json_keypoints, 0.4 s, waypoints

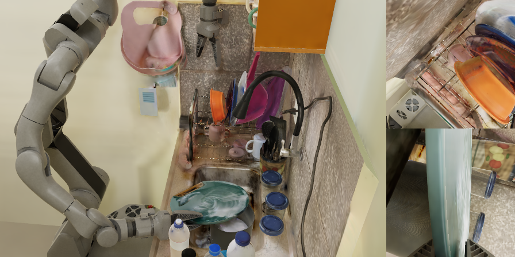R 466 -325 167, 90 41 -16, 3 30 95, 27. L 451 236 554, -1 -1 -100, 70 -71 0, 119. Camera 553 -1302 1246, -9 82 -56, 99 11 0
{"right": {"points": [358.1, -373.2, 185.5, 465.5, -331.7, 144.2, 466.9, -317.3, 189.1]}, "left": {"points": [451.7, 237.7, 673.7, 500.0, 186.8, 554.0, 402.0, 285.6, 553.4]}}

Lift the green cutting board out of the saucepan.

{"right": {"points": [356.4, -370.3, 192.8, 466.5, -324.3, 176.5, 464.9, -318.2, 195.5]}}
